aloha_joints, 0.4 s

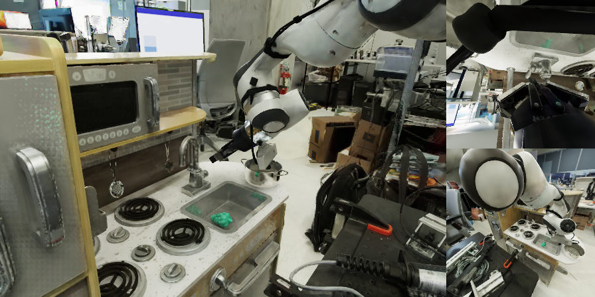R joints -23 76 5 -61 88 158 -119, 798 -249 165, 73 18 -66, -27 96 -3, 0. Camera 235 408 533, 58 -73 -36, -77 -64 4
[-0.396, 1.327, 0.093, -1.073, 1.539, 2.758, -2.069, 0.00]

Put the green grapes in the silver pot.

[-0.392, 1.314, 0.089, -1.091, 1.537, 2.765, -2.057, 0.48]
